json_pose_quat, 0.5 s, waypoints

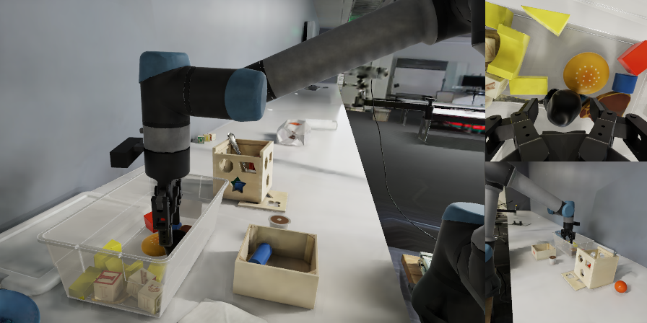R 544 147 68, -2 -4 -100, 27 -96 4, 64. Camera 302 620 361, 23 -93 -29, -96 -26 7
{"arm": {"position": [0.544, 0.147, 0.068], "rotation": [0.020, 0.990, 0.136, -0.012], "gripper": 0.064}}

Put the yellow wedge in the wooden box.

{"arm": {"position": [0.619, 0.195, 0.147], "rotation": [-0.002, 0.998, 0.016, 0.068], "gripper": 0.070}}
